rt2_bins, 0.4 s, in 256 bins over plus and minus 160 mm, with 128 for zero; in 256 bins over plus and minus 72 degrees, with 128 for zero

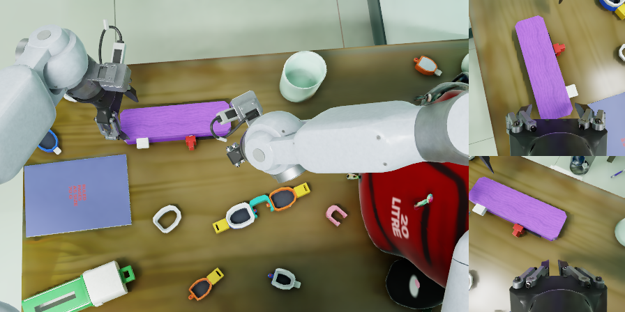R 483 -2 53, 29 14 -95, 45 -89 0, 17. L 560 213 57, -4 -25 -97, -97 25 -3, 80. Camera 121 43 1229, 28 -2 -96, -9 -100 0

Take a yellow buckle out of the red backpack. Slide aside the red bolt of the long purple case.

0 139 201 130 142 101 127 255 128 205 128 142 124 97 96
